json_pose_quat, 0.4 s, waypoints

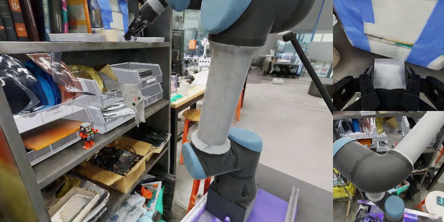R 562 27 794, 58 43 -69, 59 -81 0, 50. Camera -145 532 769, 63 -68 -38, -73 -68 0
{"arm": {"position": [0.562, 0.027, 0.794], "rotation": [0.121, -0.873, -0.287, -0.374], "gripper": 0.050}}

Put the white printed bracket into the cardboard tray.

{"arm": {"position": [0.555, 0.022, 0.803], "rotation": [0.124, -0.874, -0.286, -0.372], "gripper": 0.010}}
